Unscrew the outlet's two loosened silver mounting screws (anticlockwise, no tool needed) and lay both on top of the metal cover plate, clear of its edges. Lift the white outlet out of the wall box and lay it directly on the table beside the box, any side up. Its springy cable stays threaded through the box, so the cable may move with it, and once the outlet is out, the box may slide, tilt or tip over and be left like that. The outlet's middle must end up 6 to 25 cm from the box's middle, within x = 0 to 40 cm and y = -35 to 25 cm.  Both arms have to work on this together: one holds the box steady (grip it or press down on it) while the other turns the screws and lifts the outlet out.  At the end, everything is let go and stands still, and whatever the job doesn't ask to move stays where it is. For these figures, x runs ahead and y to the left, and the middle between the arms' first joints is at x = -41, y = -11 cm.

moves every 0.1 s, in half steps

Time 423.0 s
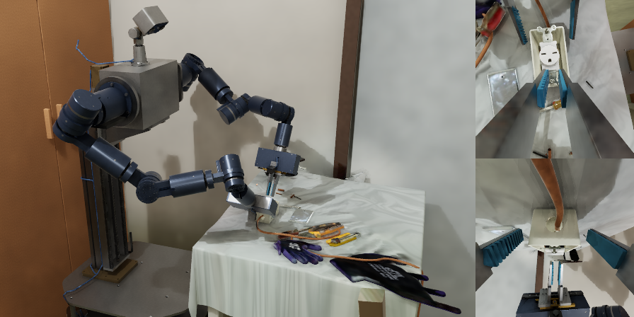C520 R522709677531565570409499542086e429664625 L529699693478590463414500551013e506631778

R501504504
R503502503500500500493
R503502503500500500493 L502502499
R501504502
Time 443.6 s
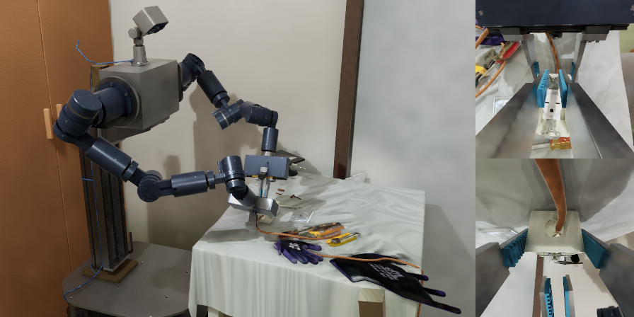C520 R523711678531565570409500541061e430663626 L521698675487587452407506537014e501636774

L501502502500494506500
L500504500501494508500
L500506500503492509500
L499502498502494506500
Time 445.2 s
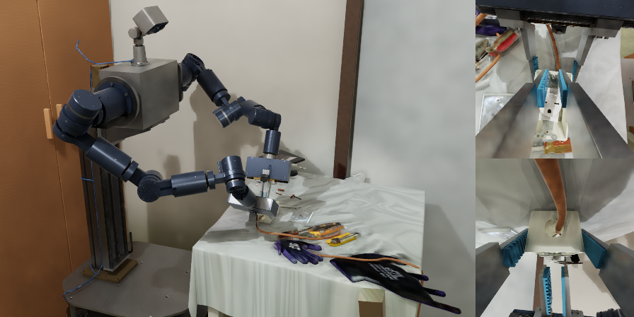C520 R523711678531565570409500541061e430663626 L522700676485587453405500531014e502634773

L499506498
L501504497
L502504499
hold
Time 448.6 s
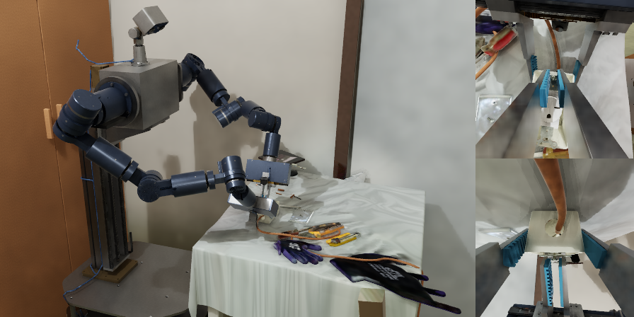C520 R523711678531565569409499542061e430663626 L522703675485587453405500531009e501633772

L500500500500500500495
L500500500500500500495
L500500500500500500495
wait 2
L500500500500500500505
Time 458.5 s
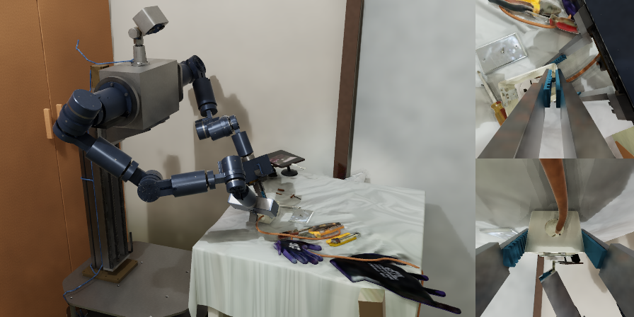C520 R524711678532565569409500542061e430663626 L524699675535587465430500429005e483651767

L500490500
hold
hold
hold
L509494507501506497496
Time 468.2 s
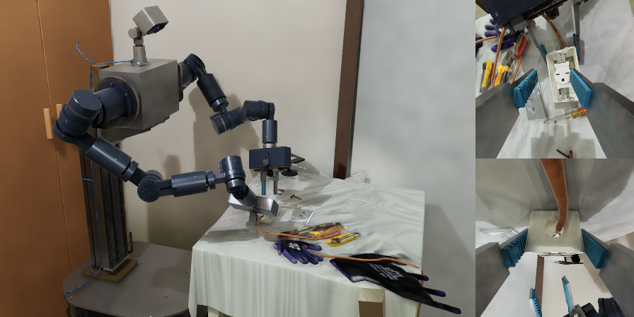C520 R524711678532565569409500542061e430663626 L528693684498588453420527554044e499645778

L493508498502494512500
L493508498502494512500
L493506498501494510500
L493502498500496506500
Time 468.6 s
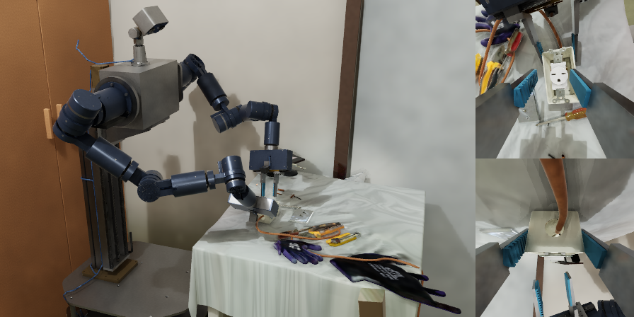C520 R524711678532565569409500542061e430663626 L528695684494589455416520551044e500643778

L496504499500496506500
L497506499501496508500e511484500
L497506499503496509500e513480502
L500504500503494508500
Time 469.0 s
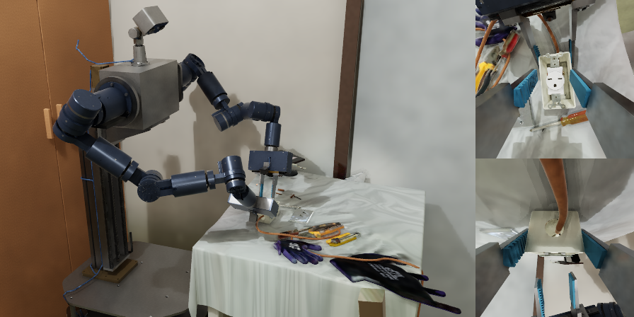C520 R524711678532565569409500542061e430663626 L526696683489589455414515550044e501641777

L497504499500494506500
L497506499500496506500
L497504499500498506500
L497502499501498504500
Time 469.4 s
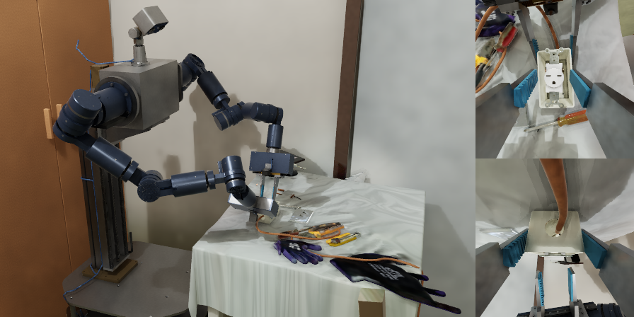C520 R524711678532565569409500542061e430663626 L526698684487589456412510546044e501639777

L500502500502496506500e511484500
L500504500501496510500e513480500
L500504500501494510500
L500504500501494508500
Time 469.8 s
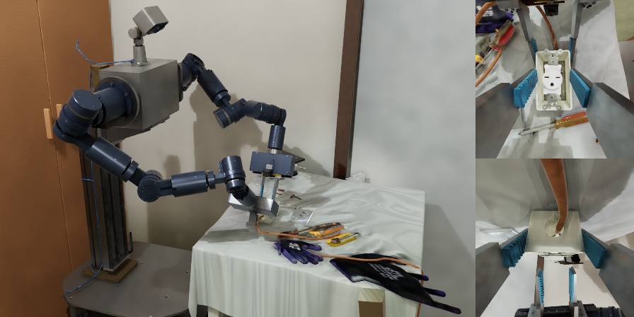C520 R524711678532565569409500542061e430663626 L526698684483589457410504544044e502636776

L500504500501496508500
L499502498501496508500
L499502498
hold
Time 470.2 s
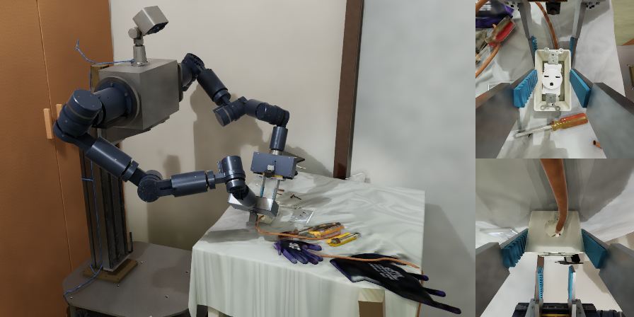C520 R524711678532565569409500542061e430663626 L526699684480588457409500541044e502634775

hold
Le508494506
Le508494506
hold
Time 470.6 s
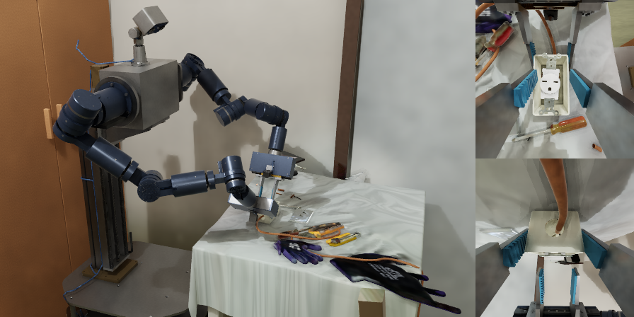C520 R524711678532565569409500542061e430663626 L525699683479587456409500542044e503633775

hold
hold
hold
L502504499
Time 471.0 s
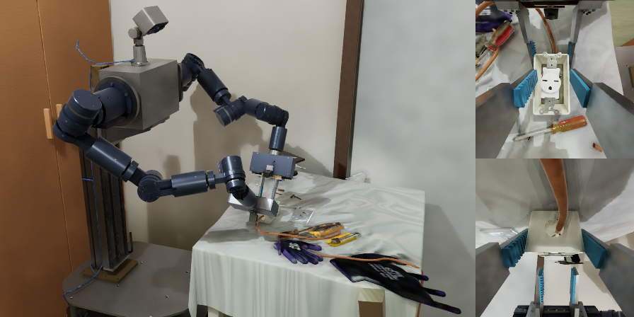C520 R524711678532565569409500542061e430663626 L525699683480588456409500542044e503633775

L502508499
L503506501
L503506501
L502506499
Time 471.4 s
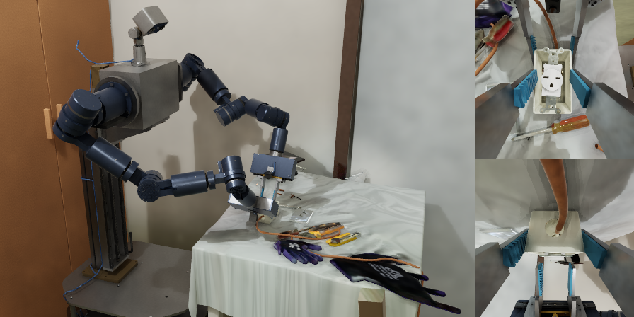C520 R524711678532565569409500542061e430663626 L526701684480588457409500541044e503633775

hold
L502502499
L502504499
L502504499
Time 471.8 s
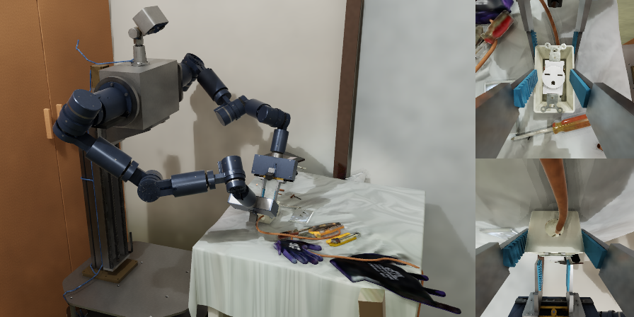C520 R524711678532565569409500542061e430663626 L527702684480588457409500541044e503633775

L500504500e508492504
L503504501e508492506
L503504501
L502504499
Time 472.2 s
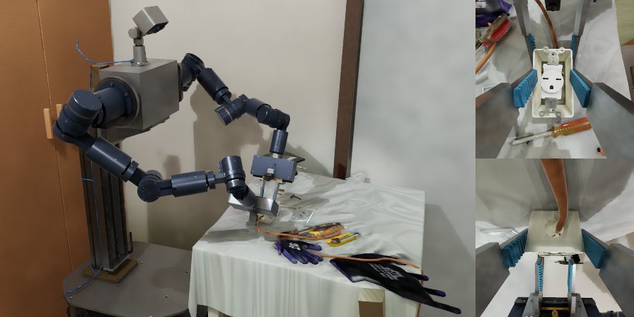C520 R524711678532565569409500542061e430663626 L526702683479588456409499542044e503631775

L500504500
L500504500
hold
L500502500
L500502500
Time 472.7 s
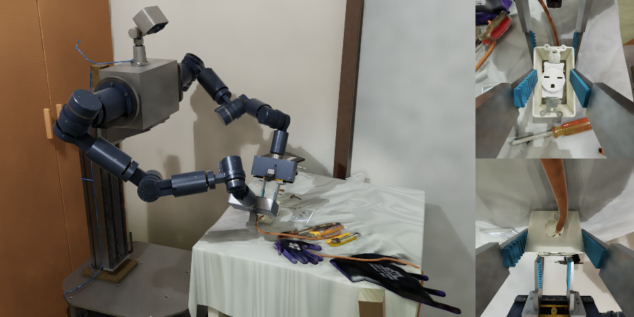C520 R524711678532565569409500542061e430663626 L526703683480588456409500541044e503631775

L502502499500500500490
L502500499500500500490
L500500500500500500480
L500500500500500500480
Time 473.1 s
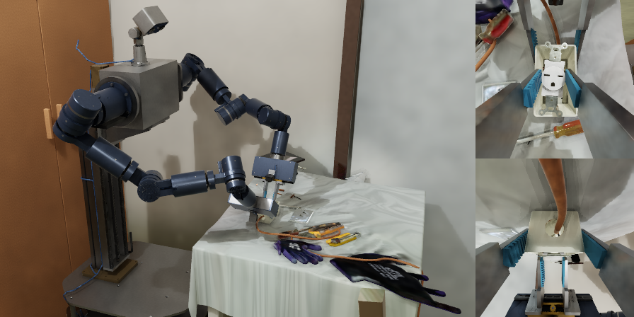C520 R524711678532565569409500542061e430663626 L527703683480588456409500541031e504631775

L500500500500500500480
L500500500500500500490
L500500500500500500490
L500500500500500500490
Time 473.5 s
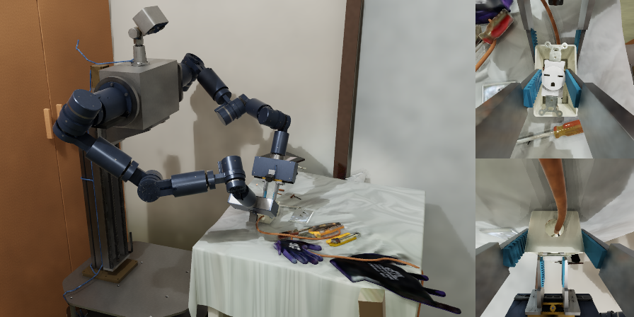C520 R524711678532565569409500542061e430663626 L527703683480588456409500541031e503631774

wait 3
L500494500502500499490
L500490500506500498490
L501488502507500495490
L500484500507500495490
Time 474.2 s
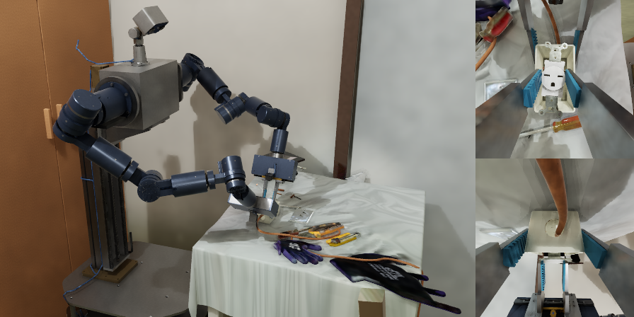C520 R524711678532565569409500542061e430663626 L527702684481590459409500541031e503629773

L501486502507500495490
L501484504507498495490
L503486509509496495490
L501484510511494494490e502484495
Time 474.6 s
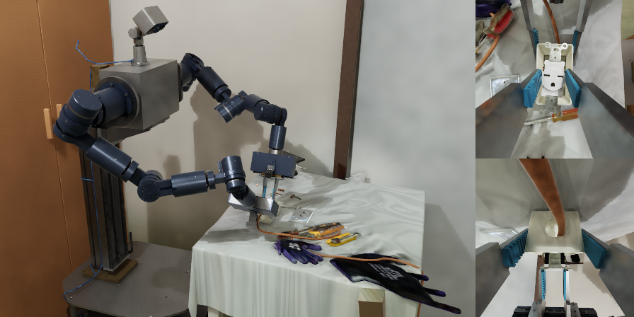C520 R524711678532565569409500542061e430663626 L527699685486593465408500538031e503627772

R499500498 L500482511511494496490e500486494
L501482508511494496490
R498500494 L499484504509492495490
R494498489 L496484501506494494490e497502499
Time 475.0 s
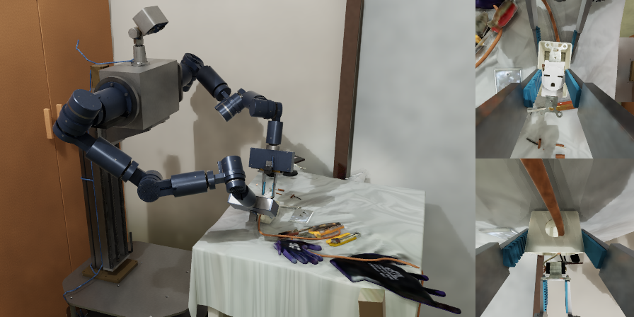C520 R523711678532565569409500542061e430663626 L527695687490595471406501533031e503624770

R493498487 L494486500504494494490
R495500487 L494486500504494492490
R497500486500510500490 L494488502504496492490
R499498485500518500490 L494488500502496493490
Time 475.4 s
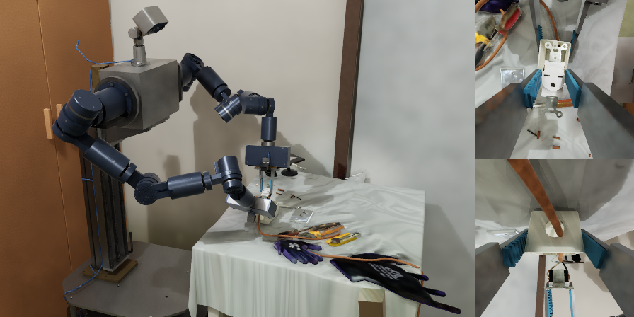C520 R522710675535564568411499546061e427666625 L525691686496596473405505530031e502626770

R497502486500522500490 L494490500502496493490
R498502484500524500490 L494494500500496494490
R496504482500526500490 L493494498500496494490e489526500
R496504482498526501490 L495494498500496494490e485524495
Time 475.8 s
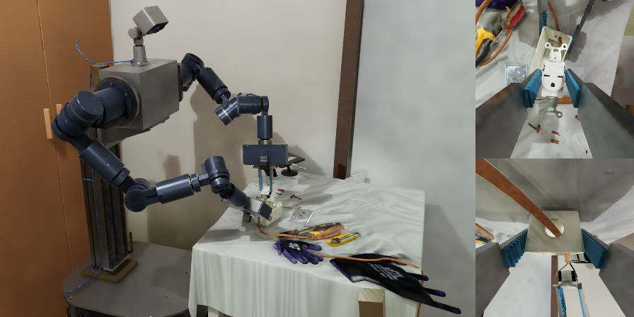C520 R522710672547565561421499562061e418672627 L525690687503596474404510526031e502629771

R499504490498514501490 L497498499
R499502490499512498490 L494498496499498496490
R498500488499518498490 L494496496500498494490
R495502487500518500490 L494498496500498494490
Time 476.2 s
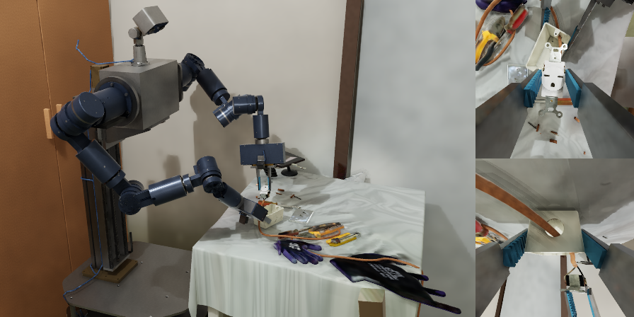C520 R522711669554565554429500571061e413676629 L524689686506596473404513524031e501631771

R498502488500516500490 L494498496
R499502490500514500490 L494498494499500496490
R499502490500512500490 L496498495498498494490e487516494
R499502490500512500490 L496498495e487516494
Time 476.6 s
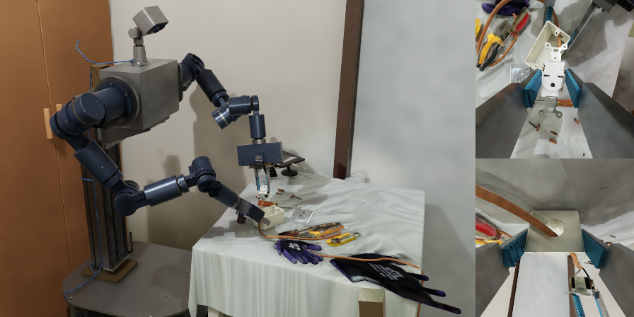C520 R522711667559565548437500578061e409678632 L523689684510596472404517523031e499634770

R497500492500510500490 L494498496501500496490
R498500494500508500490 L494498496
R498502494500506500490 L497500497499498496490
R498502494500506500490 L497500497
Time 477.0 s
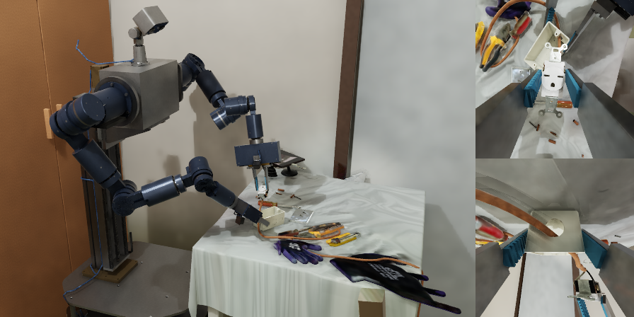C520 R521711666561565545441500581061e407679634 L522688683512595472404519522031e498635770

R499500496 L497500497499500498490
R499500496500506500490 L497498497499500496490
Le489510493
R499502498 L499502498e487508492
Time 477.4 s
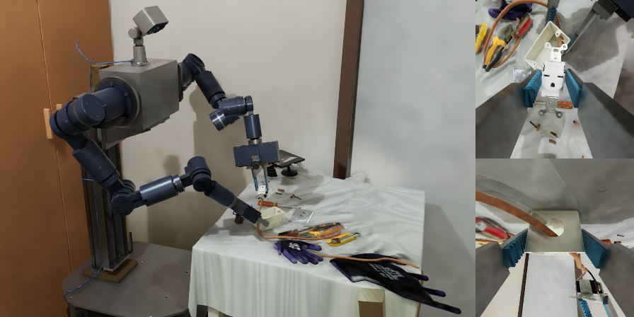C520 R521711665563565543444500583061e405679635 L521688683515595471405521521031e497636769

R501500496500502500490 L497502497501500497490
R501500496500504500490 L496500495
R499502496 L496500495499500498490
R499500496500504500490 L497500497
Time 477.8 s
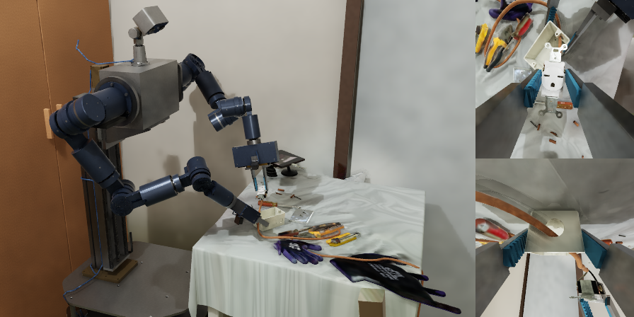C520 R521711665564565542445500584061e405680636 L521688683516595472405523521031e496637768

R499500496500506500490 L497500497499500496490
R499502496 L497500497
R499502496500504500490 L497500497
hold
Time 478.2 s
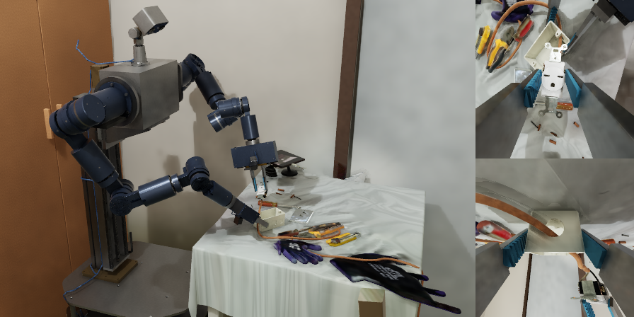C520 R521711664565564540448500585061e404680637 L520688682518594471405524521031e495638768

Le492506496
Le492506496
hold
hold
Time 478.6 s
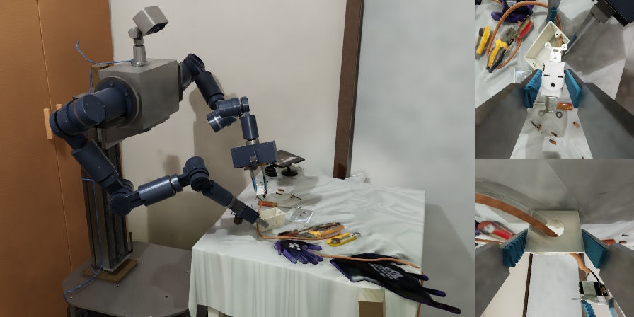C520 R521711664565564540448500585061e404680637 L520688682518594471405524521031e495638768

hold
hold
R500500500500500500533 L498500501499500498490
R500500500500500500533 L496500501
R500500500500500500519 L495502504499500496490
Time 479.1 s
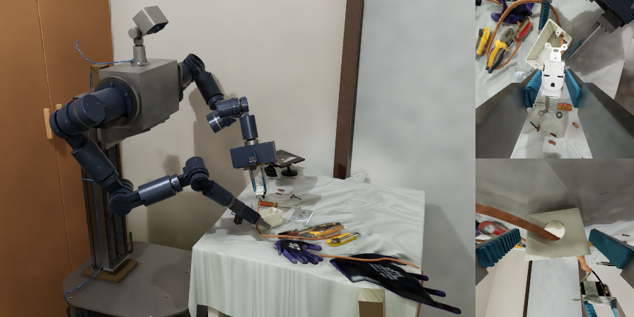C520 R521711664565564540448500585093e403680637 L519688681518594470406525521031e494639769

L496504506498500494490
R494490496 L494508513494500494490
R489480493 L493510517489498493490
R487478492 L494514519489498493490e478562529
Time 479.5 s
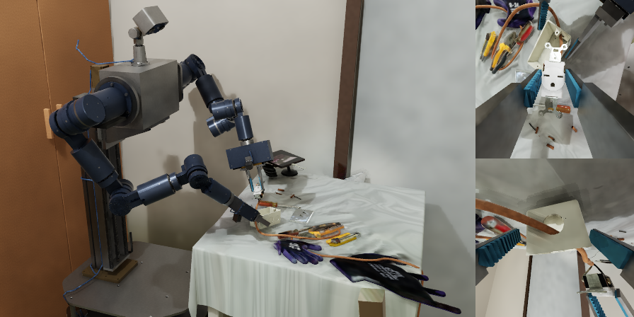C520 R520708664566564540448500585093e403680637 L517689683523591465407531519031e494647773

R485478493 L493514517491500493490e473560525
R486480490 L493514515489498493490
R486478490 L494514513488498491490
R486478490 L494514513488500491490
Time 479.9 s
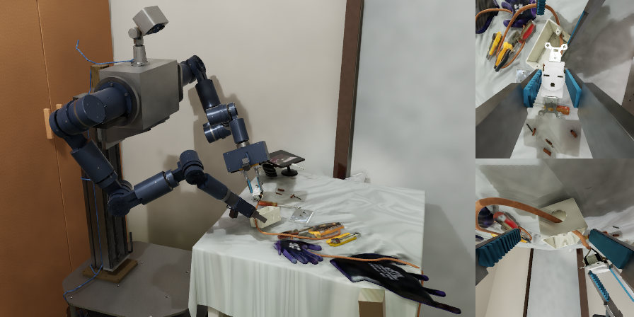C520 R517703662566564540448500585093e402681636 L516691686528586458409537516031e489657779

R489480493 L494512513488500491490e459552523
R489480493 L494514513488498489490e446558521
R487478492 L491518512488498489490
R486478490 L493516509488500489490
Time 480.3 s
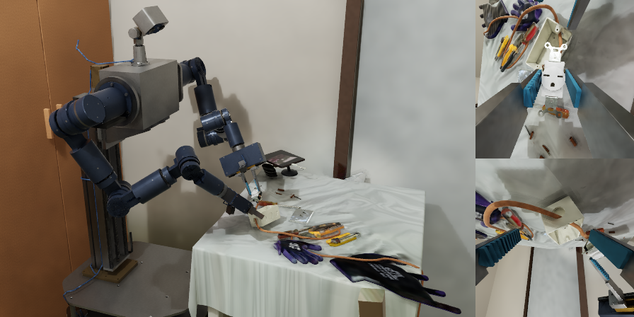C520 R514699660566564540448500585093e402681635 L515694688535580450412546512031e482668785

R492488494 L496510508492500494490e452536515
R492486496 L496510506491500493490e440540511
R489480493 L495512504488498489490
R487476492 L496516508489498487490
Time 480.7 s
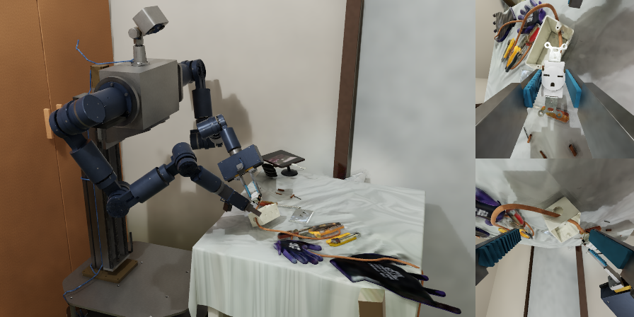C520 R512696659565564540448500585093e402681634 L515696689539574446415551508031e474674790

R487476492 L496516508489498487490e439538532
R487476492 L498518507486500486490e427538532
R489482493 L498518507490498489490
R492482494 L498514505490498489490
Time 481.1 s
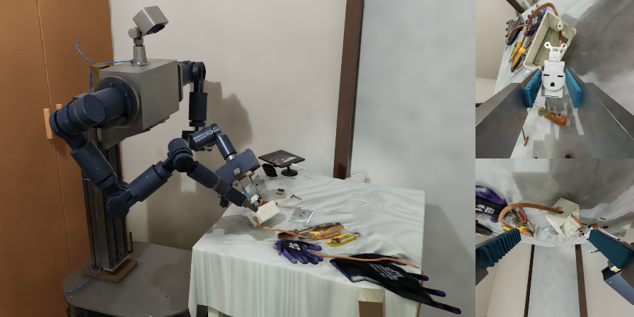C520 R509691657565564540448500585093e402681633 L515700691547564439421561502031e462682797

R492482494 L501518508489498487490e438522528
R494486496 L498514505492500490490e430518512
R494486496 L497512503494498494490
R494486494 L500512500493498492490
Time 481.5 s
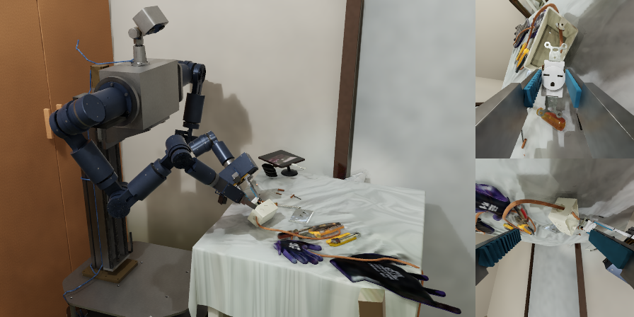C520 R508688656565564540448500585093e403680633 L515703691552558437425566498031e453685801

R494486496 L503512501493500492490e455506510
R495488498 L503512501494500494490e450504503
R495488498 L502510499494498496490
R495490498 L504508501496498495490
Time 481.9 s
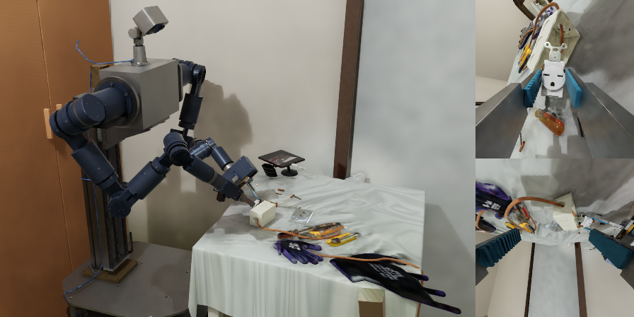C520 R507686656565564540448500585093e404680632 L516705691555551434429570495031e445686803

R497490497 L504506501496498495490
R497492497 L502504499e473500495
R497492497 L502504499e471498491
R497492499 L502504499
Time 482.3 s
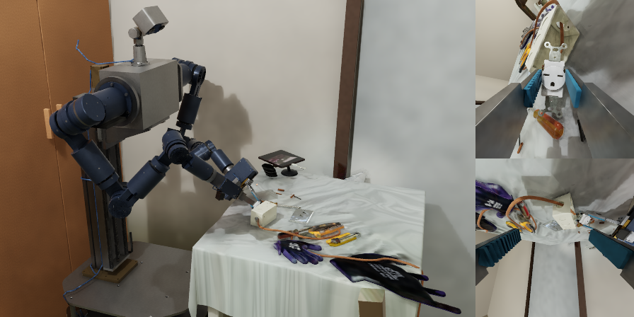C520 R506684655565564540448500585093e404680632 L517707691556549434430571493031e442686803

R497492499 L503502501
R497494499 L503502501
L502502499497500499490
R499496498
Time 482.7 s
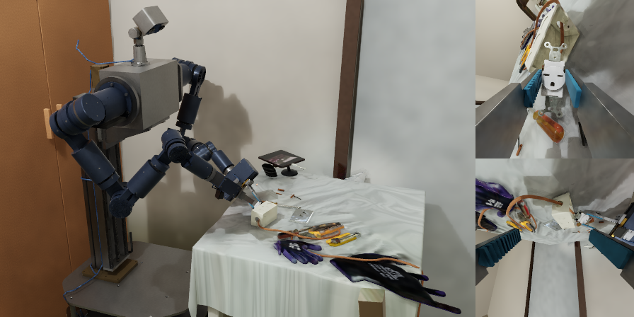C520 R506683655565564540448500585093e405680632 L517707691557548433430571493031e441685803

R499496498 L503500501e487498494
R497496499 L503502501e487498494
R498494501
R497494499 L502502499
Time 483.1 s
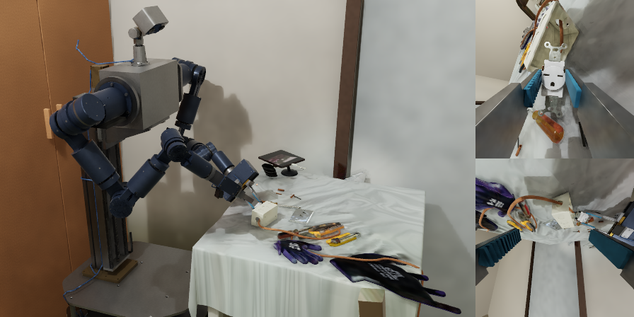C520 R505682655565564540448500585093e405679631 L517708691557548433430571493031e440685802

R499496498
R500496500
R500496500 L501500502
R498496501 L503502501
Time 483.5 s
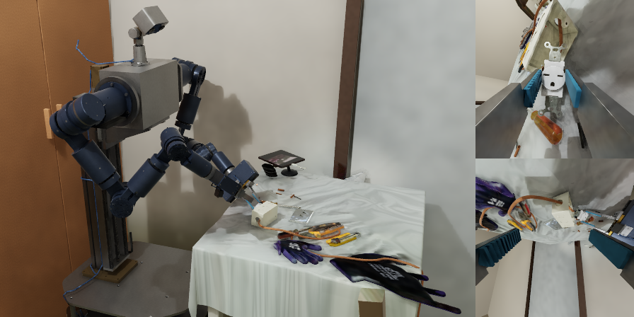C520 R505681654565564540448500585093e406679631 L517709691557549433430571493031e440685802

R497496499
R499496498 L502502499
R500496500 L502504499
hold
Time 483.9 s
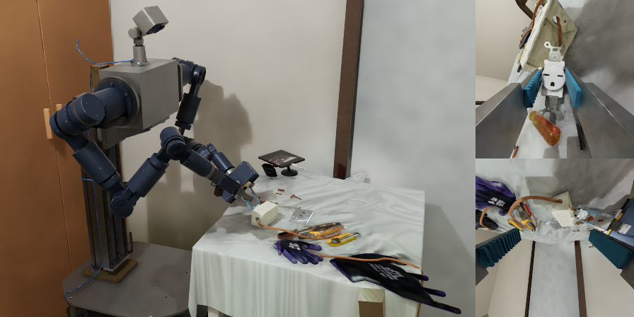C520 R505680654565564540448500585093e406679631 L518710691556549433430571493031e440685802

hold
hold
hold
L500500500500500500515
L500500500500500500515
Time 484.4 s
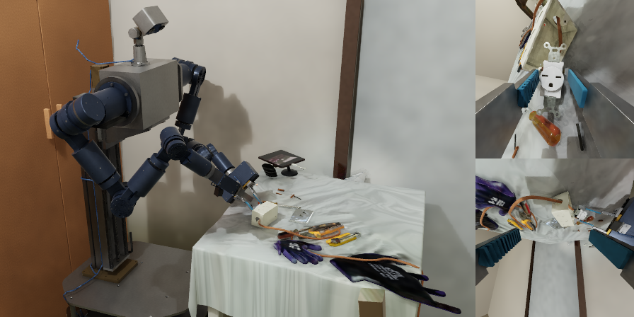C520 R505680654565564540448500585093e406679631 L518710691557549433430571493043e440685802

L500498500500500500506
hold
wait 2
L496494506
L491488512
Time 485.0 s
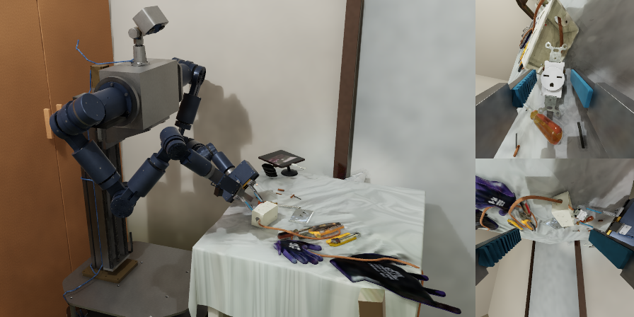C520 R505680654565564540448500585093e406679631 L518709691557549434430571492046e440685802

L482476521
L474464528
L471450532
L470438534
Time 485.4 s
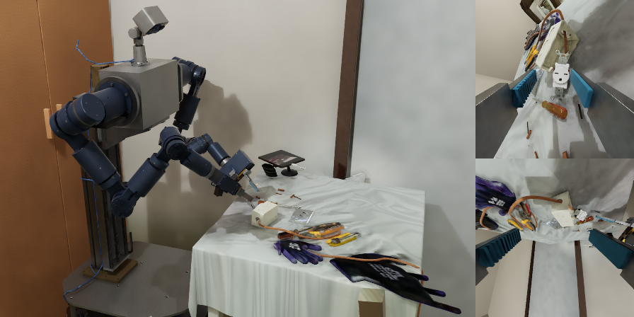C520 R505680654565564540448500585093e406679631 L513698697557548433431571492046e436686805

L472438529e462496494
L477444525e460492484
L488468513
L497494503
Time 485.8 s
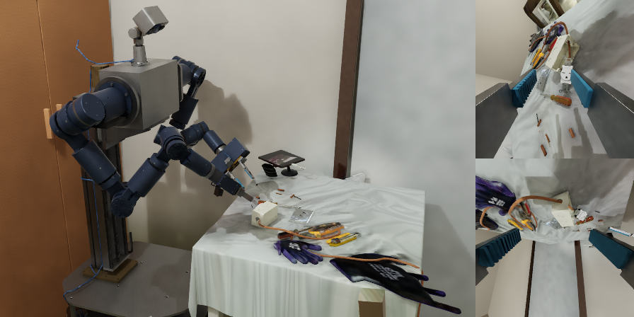C520 R505680654565564540448500585093e406679631 L509689702557548433431572492046e431685804

hold
hold
hold
hold
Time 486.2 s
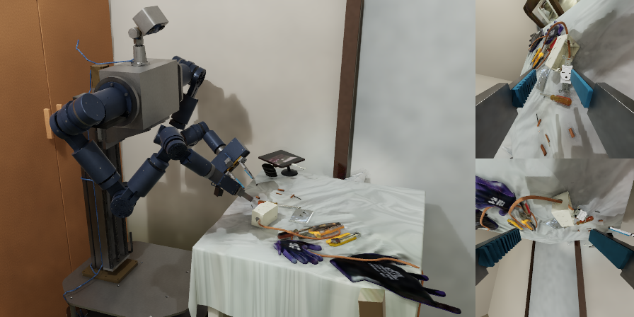C520 R505680654565564540448500585093e406679631 L509690702557548433431572492046e431685804

hold
hold
hold
hold
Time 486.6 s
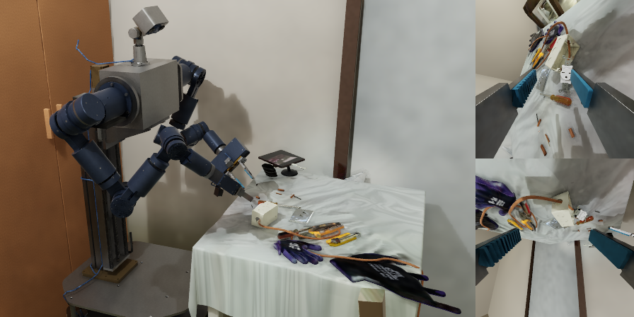C520 R505680654565564540448500585093e406679631 L509690702557548433431572492046e431685804

hold
hold
hold
hold
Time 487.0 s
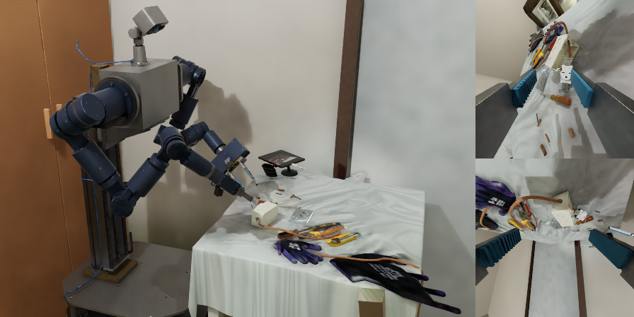C520 R505680654565564540448500585093e406679631 L509690702557548433431572492046e431685804

done
